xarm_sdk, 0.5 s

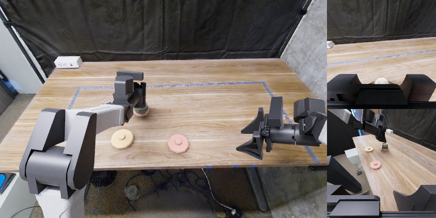R 327 -223 121, 44 76 -48, 87 -50 0, 74. L 574 144 94, 90 -16 -40, -18 -98 0, 41. Camera 15 49 626, 68 -2 -73, -4 -100 -1
right.set_servo_cartesian([326.8, -223.2, 121.0, -179.5, -61.5, 59.5])
right.set_gripper_position(849)
left.set_servo_cartesian([574.3, 143.8, 94.2, -179.6, -66.6, -10.8])
left.set_gripper_position(473)

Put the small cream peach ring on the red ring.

right.set_servo_cartesian([326.9, -223.5, 121.0, -179.5, -61.5, 59.5])
left.set_servo_cartesian([578.0, 143.2, 84.9, -179.0, -66.2, -11.8])
left.set_gripper_position(471)
